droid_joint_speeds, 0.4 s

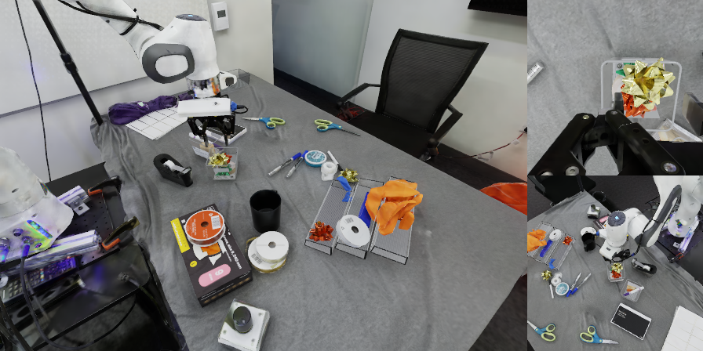R joints -7 11 -1 -135 1 147 -64, 507 -66 151, 0 0 -100, -82 58 0, 59. Camera 258 -721 617, 40 63 -67, 82 -57 -5

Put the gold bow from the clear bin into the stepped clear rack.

[0.00, 0.30, 0.03, 0.04, 0.00, 0.26, 0.02, 0.32]
